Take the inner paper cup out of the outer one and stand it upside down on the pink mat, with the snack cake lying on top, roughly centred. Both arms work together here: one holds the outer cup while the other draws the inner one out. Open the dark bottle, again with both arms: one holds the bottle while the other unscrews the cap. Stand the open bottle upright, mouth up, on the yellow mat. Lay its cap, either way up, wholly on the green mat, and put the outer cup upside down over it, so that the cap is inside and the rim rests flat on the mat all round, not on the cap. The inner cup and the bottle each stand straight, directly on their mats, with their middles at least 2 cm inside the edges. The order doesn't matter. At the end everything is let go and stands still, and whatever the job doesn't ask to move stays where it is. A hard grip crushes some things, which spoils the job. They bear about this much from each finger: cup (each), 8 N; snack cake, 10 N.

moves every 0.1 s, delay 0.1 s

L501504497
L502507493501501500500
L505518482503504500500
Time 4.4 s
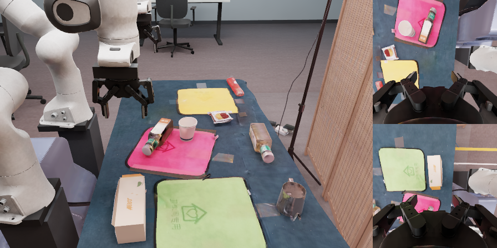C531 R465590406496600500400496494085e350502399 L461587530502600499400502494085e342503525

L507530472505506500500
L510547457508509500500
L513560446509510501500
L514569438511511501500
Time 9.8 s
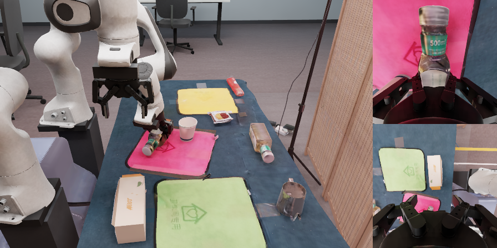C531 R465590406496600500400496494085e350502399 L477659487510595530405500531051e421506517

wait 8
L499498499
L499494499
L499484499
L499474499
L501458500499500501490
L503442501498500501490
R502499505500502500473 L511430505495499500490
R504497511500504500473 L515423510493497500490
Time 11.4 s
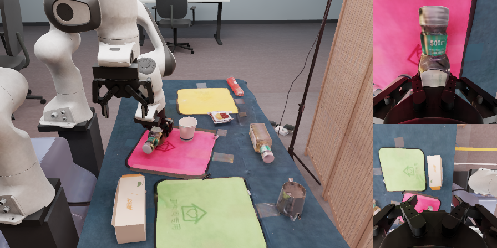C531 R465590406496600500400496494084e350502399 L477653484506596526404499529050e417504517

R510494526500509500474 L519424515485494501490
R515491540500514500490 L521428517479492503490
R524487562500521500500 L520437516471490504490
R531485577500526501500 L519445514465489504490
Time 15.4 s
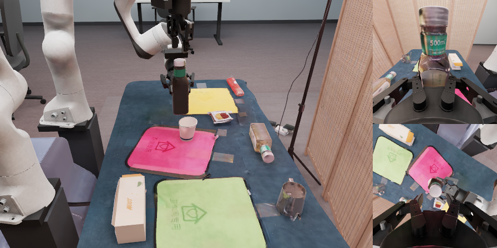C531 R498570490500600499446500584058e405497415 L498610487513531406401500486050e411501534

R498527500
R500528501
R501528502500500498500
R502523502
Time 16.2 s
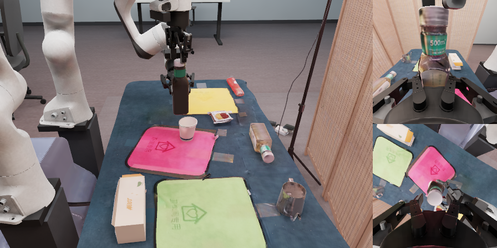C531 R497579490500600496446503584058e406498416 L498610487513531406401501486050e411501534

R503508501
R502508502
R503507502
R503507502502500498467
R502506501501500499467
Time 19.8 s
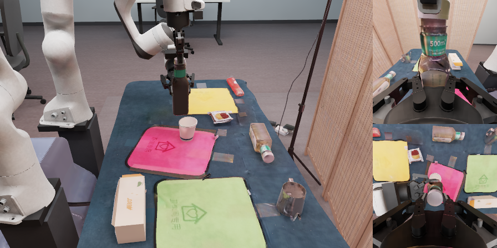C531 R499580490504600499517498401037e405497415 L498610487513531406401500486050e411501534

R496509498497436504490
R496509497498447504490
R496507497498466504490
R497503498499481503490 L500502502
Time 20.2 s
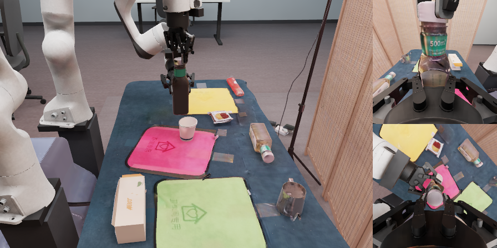C531 R499580490504600499571496430037e404497415 L498609487513530406401500487050e411501534

R497495498499490503490 L500504503
R497489498499494503490 L500504503
R497483498499496503490 L500504503
R496477498499496503490 L499504503
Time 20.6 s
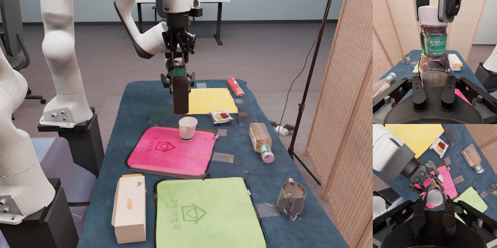C531 R499580491504600499578496437037e405497415 L498609487513530405401501487050e411501534

R496476498499497503490 L499505502
R496477497499497503490 L499506501
R496480497499497503490 L498506501
R496484496499497503490 L498506500
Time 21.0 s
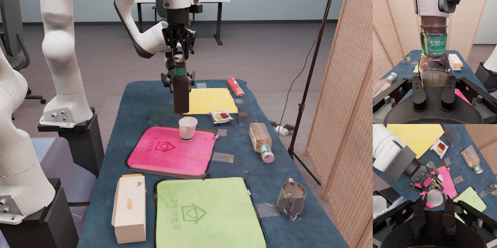C531 R499577491504600499578496438037e404497415 L499608487513530406401501487050e411501534

R496486496499497503490 L498506500
R496487496499497503490 L498505500
R496487496499497503490 L498504499
R497487497500497503490 L499502499
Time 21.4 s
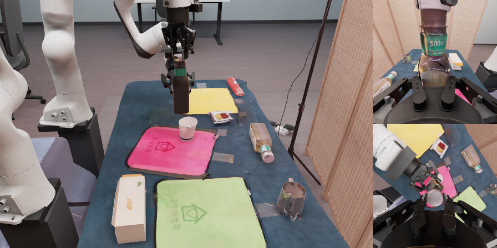C531 R498576491504600498578496438037e404497415 L499609488514531406401501486050e411501534

R498488498500497502490 L499502499
R499491500 L499501499
R498495501 L499501499
R498499501 L500501499
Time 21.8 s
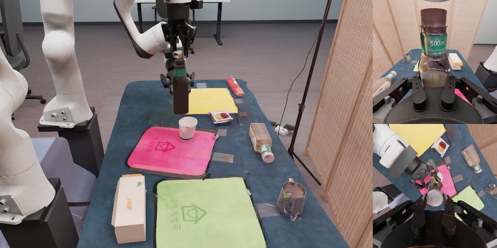C531 R498573490502600498580497440037e404497415 L498610488514531406401500486050e411501534

R498501501
hold
hold
hold
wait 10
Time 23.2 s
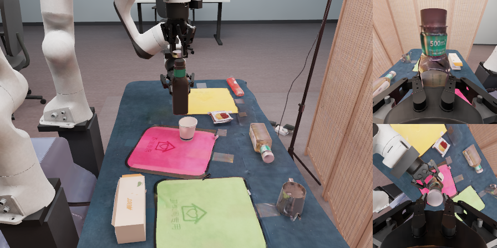C531 R497573490501600498580498440037e404497415 L498610487513531406401500486050e411501534

hold
R502502496501503500490 L502501504500499500490
R503505492501506500490 L502502509
R505514480500514499490 L505505524500495500490
R508521470500521499490 L508508538500493500490
R510532455500531498490 L511512558500489500490
R511539444500539498490 L514515573500486500490
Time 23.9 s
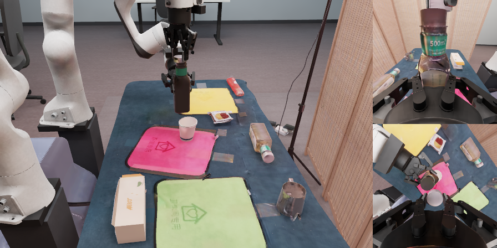C531 R500579483500600498569499428037e404497414 L501611496520531407402499479050e412502537

R512545435500544498490 L515517583500485500490
R512547431500547498490 L516517587500485499490
R511547432500547498490 L515517586500485499490
R511545436500546498490 L515517584500486500490
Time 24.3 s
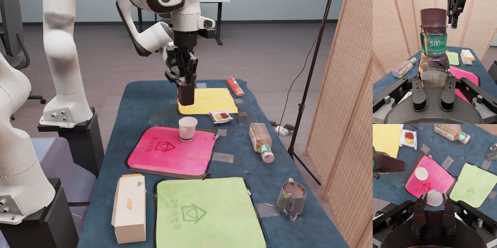C531 R504593462499600498530498405037e402496411 L506616522537532413408500461050e414504544

R511545437501547498490 L516517583500486500490
R512545437501548498490 L516516582500486500490
R513547436501549498490 L517516582499486499490
R515549436500549499490 L518515583499485499490
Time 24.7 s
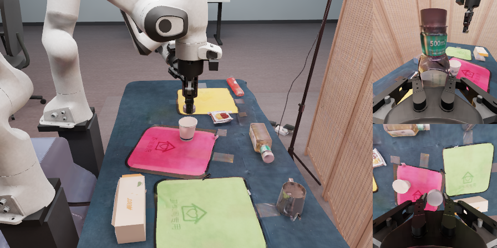C531 R507605443499600499488499401037e404496409 L510621545549533419415499448050e417508551

R517552437500548499490 L520515584499484499490
R520555438500548500490 L522515585498483499490
R521556439500546500490 L523514584498483500490
R522556440499545500490 L523514584498483500490
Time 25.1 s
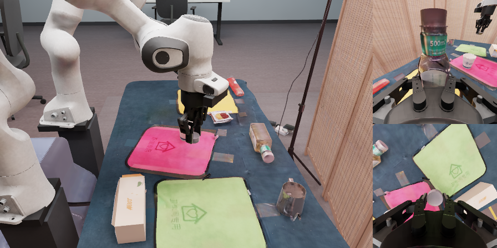C531 R510618421499600500441500419037e409497405 L514626571562534429424501435050e421514560

R523556440499544500490 L521516576497484501490
R523556439498545500490 L520518569497486501490
R522555445498541500490 L516521552497489501490
R523554451498536500490 L514522538498492501490
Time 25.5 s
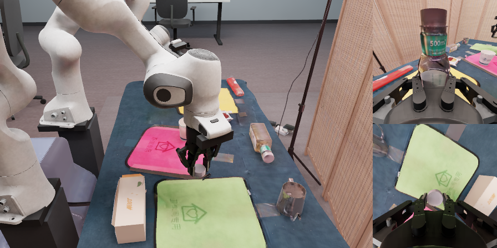C531 R514633401500600501411500455037e419501399 L518632594572533439435501424050e424522568

R522551465498527500490 L511521522498494500490
R521549476498520500490 L508518512498496500490
R519544488498512500490 L506512506
R516539496498506500490 L505508504
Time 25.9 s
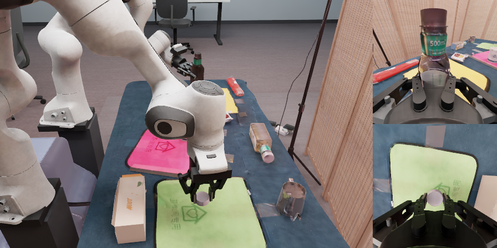C531 R516648389500600502401500484037e429507394 L520640601574533442439499421050e427529573

R515534500498502500490 L505503503
R513530502 L504500503
R513524501 L504498503
R513521501 L504498502
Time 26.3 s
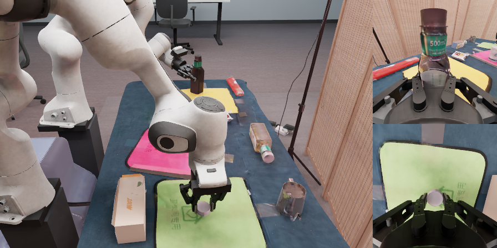C531 R517655389499600502401500486037e434511393 L521642601574533442439498421050e428531574

R512517500497500499490 L504497502
R512515500497500499490 L504497502
R511513501497500500490 L503497502
R511512501 L503497502
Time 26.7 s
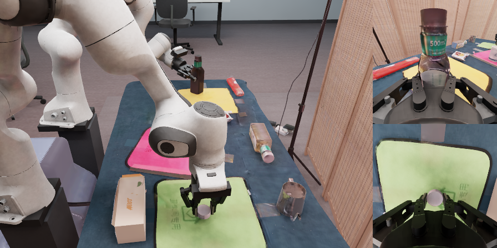C531 R517657388500600502401500486037e436512392 L521642601575533442439498421050e428531574

R511511502 L503498502501499499535
R511511502 L502498501501500500535
R511511502 L501499500501500500535
R511511501 L500501499501500501525
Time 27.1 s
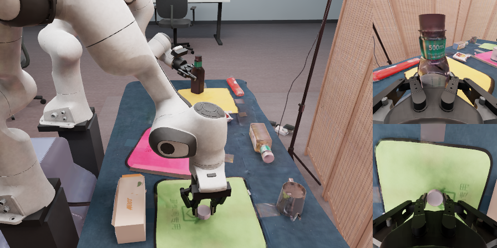C531 R517657388500600502401500486037e437513392 L522640602576531443440499420071e428531574

R510510502 L497505499501500502513
R508508501 L495506498
R504504500 L495506498
R502500499 L495506498
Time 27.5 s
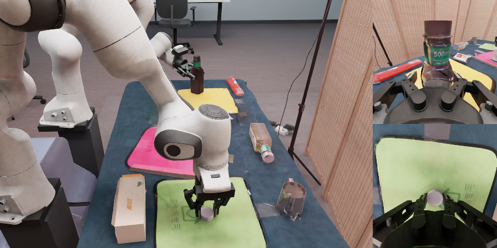C531 R520661389499600500401499486037e439515393 L523640602576531443440499420085e428531574

R499497498 L496505498
R498497499 L497504498
R498497500 L498502499
R498497500
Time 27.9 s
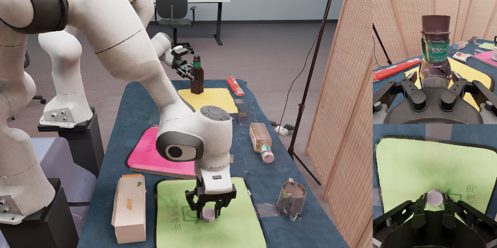C531 R520661389500600500401499486037e440516393 L522641602576532443440499420085e429531574

R498497500
R498497500
R498497500
R498497501500500499527 L498497501
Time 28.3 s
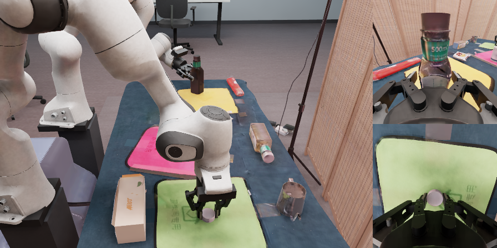C531 R520661389500600500401499486037e440516393 L522641602576532443440499420085e429531574

R498497501500500499527 L496495503
R497497501500500500527 L489490508
R496498501500500500517 L482484513
R496494501500500500505 L471477518501501501500
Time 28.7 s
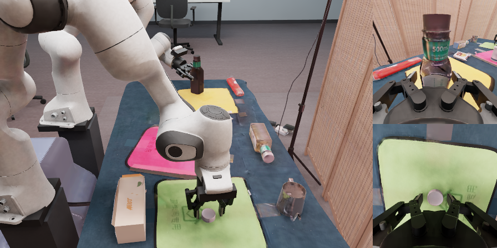C531 R521660389500600500401500486061e440515393 L521641603576533444441499419085e428530573

R496489501 L462471520501502502500
R497476500 L455470518504503507500
R498465501 L450471516507504511500
R497451501 L452478505511506518500
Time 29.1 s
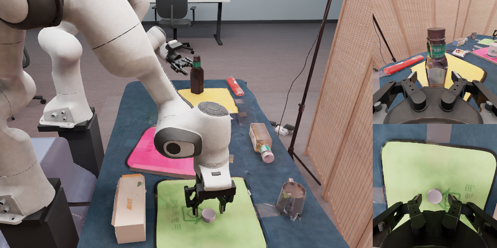C531 R521656388501600499401501486064e436512394 L510635611573540445439502421085e423524571

R496441502 L455484495516507522500
R495441503 L462492475520509526500
R494446504 L467496458523511527500
R494462504503501502500 L473498436525514526500
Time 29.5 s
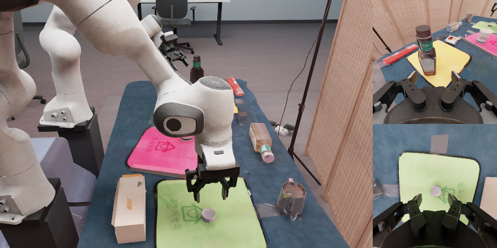C531 R521641388502600497401501486064e429507395 L498633611559563449433502426085e418515564

R494476505503500502500 L477499422525516524500
R495491505504500502500 L480499412525519521500
R496500506504500502500 L482499409524521519500
R497503506504500502500 L486499412523523515500
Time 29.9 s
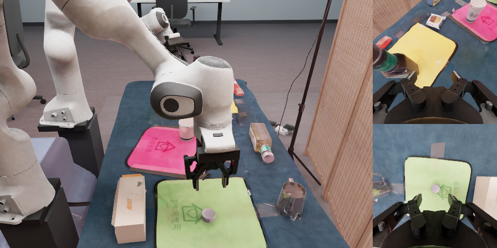C531 R520632387502600496401501487064e422503397 L493634586527589463417502444085e412504546

R498503505504499502500 L489499416521524511500
R499502505504499502500 L494499418520528508500
R500502505504499502500 L496500418520530506500
R500502504503499501500 L501500417518531505500
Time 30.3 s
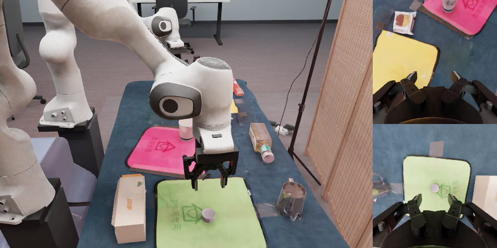C531 R519632388501600498401501487064e422503396 L492635562510596476405502467085e406499536

R502501502 L505501416516531503500
R502501501 L510501417513529502500
R502501500 L513501419511527500500
R502501500 L517502423509524500500
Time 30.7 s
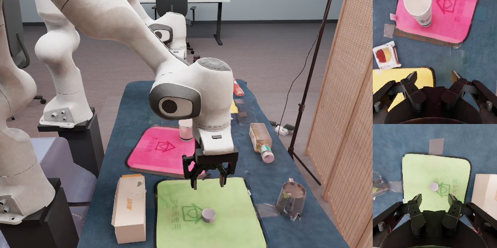C531 R519632389500600500401500487064e422503396 L494635531500600490400501505085e404498528

R503501500 L520503426507521499500
R503501500 L525504427506520499500
R503501500 L530507427506520499500
R502501500 L531510434505518500500
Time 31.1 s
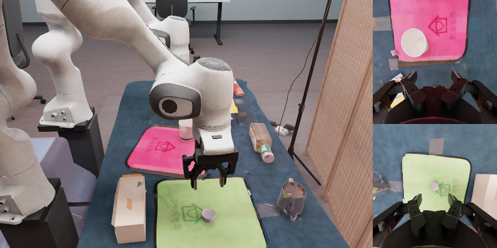C531 R519632389500600500401500486064e422503396 L496634509501600495404502527085e406499523

R502501500 L529512442505515501500
R501502500 L525512460504510502500
L520511475504506502500
L516508489503502502500
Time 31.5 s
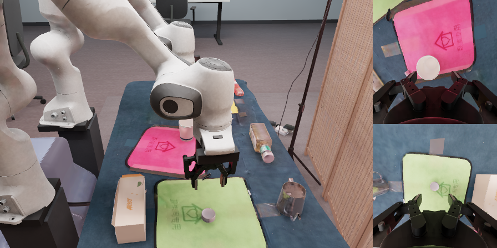C531 R520632389500600500401500486064e422503396 L502635490502600497410503544085e411501518

L512506497503500502500
L509504501503499502500
L508504501503499502500
L507504501503498502500
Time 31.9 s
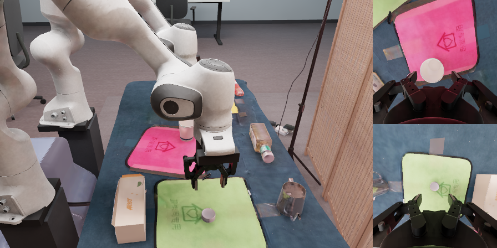C531 R520633389500600500401500486064e423503396 L503636489502600498411503546085e414502517

L507504501502498502500
L507504500
L506504500
L504503500
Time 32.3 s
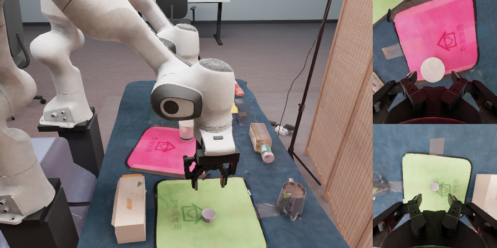C531 R520633389500600500401500486064e423503396 L504636489501600499411501545085e415503517

L502502501
hold
L499498501
L498498501
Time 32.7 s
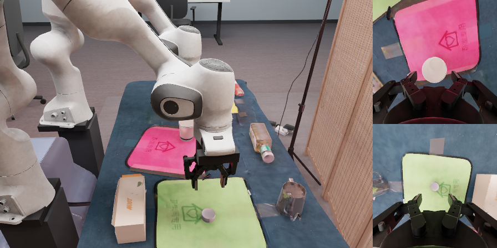C531 R520633389500600500401500486064e423503396 L506637490500600500410500544085e416504517

L498498500
L498498500
L498498500
L498498501
L498498501
L498498501
L498500501
L499502501500501500500
L499509501500502500500
L499516501500503500500
L499527501500504500500
L501537500500505499500
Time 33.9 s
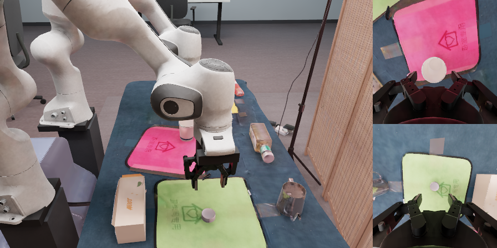C531 R520633389500600500401500486064e423503396 L505639490499600500411499545085e418505517

L502543499500504499500
L503545499499504499500
L503537499
L504529499
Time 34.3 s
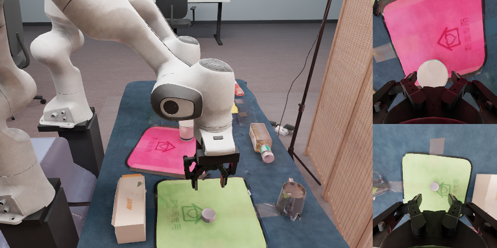C531 R520633389500600500401500486064e423503396 L504649490499600500411499547085e422507516

L505519500
L506513500
L506509500
L507508500
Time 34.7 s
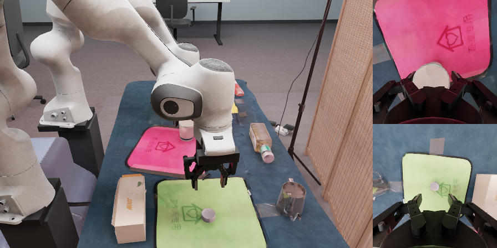C531 R520633389500600500401500486064e423503396 L504652489499600500412499547085e425509515

L506508500
L506508500
L506508500
L506508500
L505508501500502499481
L504507501500501500481
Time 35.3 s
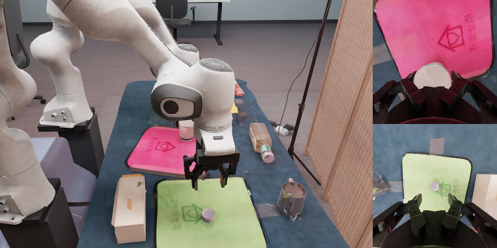C531 R520633389500600500401500486064e423503396 L504653489500600500412500548084e426510515

L504504501500501500484
L504501501
L503500501
hold
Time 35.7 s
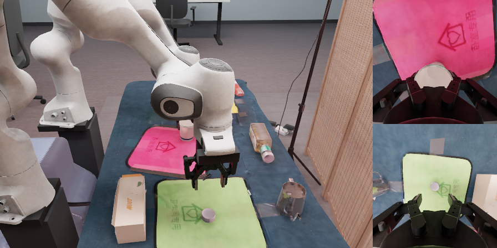C531 R520632389500600500401500486064e423503396 L505654489500600500413500549067e427511515

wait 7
L498497500
L498494500
L498486500
L498477500
L499463499498500501500
L499451498496500501500
